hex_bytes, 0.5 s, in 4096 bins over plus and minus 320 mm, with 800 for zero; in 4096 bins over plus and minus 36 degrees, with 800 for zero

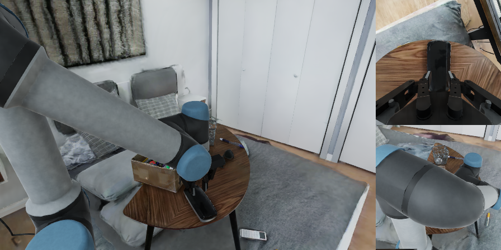R 8 521 554, 0 100 0, -91 0 -41, 35. Camera 599, -2 45 89, 100 6 0

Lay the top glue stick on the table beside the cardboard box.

4F27FB63A72D79972D96D
